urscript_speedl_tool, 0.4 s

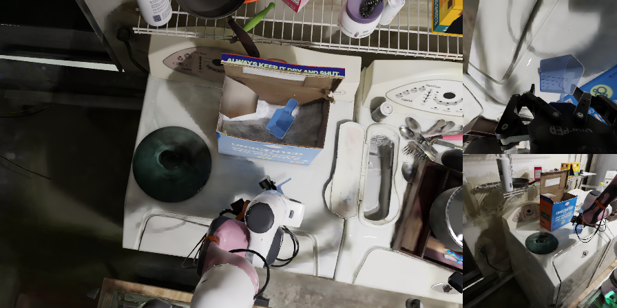R 150 1366 169, 25 93 25, -51 -9 85, 88. Camera 1401, 0 98 22, 100 0 0

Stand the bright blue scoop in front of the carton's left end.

speedl(in_tool([-0.015, 0.006, -0.075, -0.01, 0.01, -0.01]), a=5)
rq_move(0)
